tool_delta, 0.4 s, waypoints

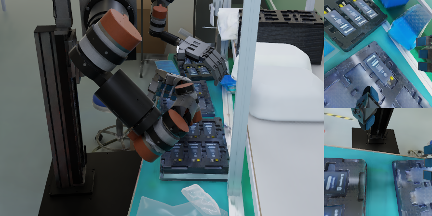R -20 780 1509, -34 91 -21, -46 -36 -81, 137, tips -101 -34 150, -160 -196 130, -132 -216 127, -102 -232 126. L 159 788 1795, 4 97 26, 100 -2 -8, 123, tips -104 42 146, -145 186 137, -116 204 136, -83 214 136. Base. Camera 872, 0 47 88, 100 0 0

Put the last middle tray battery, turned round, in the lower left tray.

R486410468501499499502t499499500i501501501m501501501r501501501 L557503515487505556517t499497501i493511495m493511495r493512496 B500500501
